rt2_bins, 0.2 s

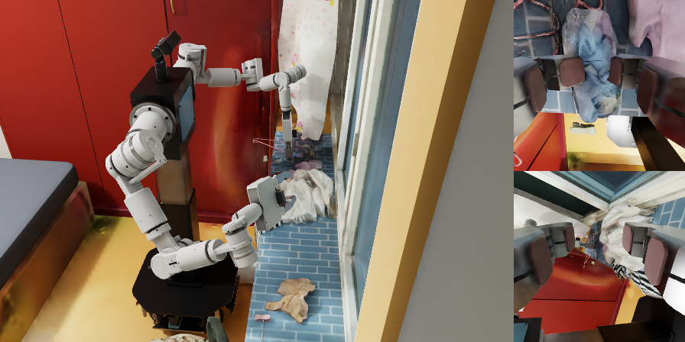R 515 -264 277, 33 89 -32, 24 -41 -88, 78. L 511 330 14, 11 3 -99, 0 -100 -3, 14. Camera 532 -1624 1276, -8 82 -56, 100 10 0

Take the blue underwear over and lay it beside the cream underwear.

0 128 128 128 128 128 128 57 128 128 128 128 128 128 221
